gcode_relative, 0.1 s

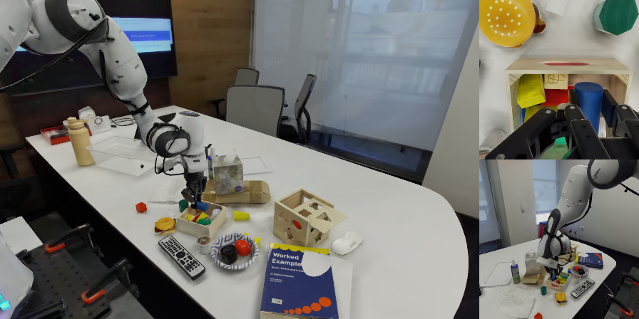R 576 59 78, -3 1 -100, 97 26 -2, 28. Camera 34 -595 659, 70 57 -43, 63 -78 -1

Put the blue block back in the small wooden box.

G91 G1 X0.2 Y0.1 Z-2.9 A-0.2 B0.0 C0.0 S0.0
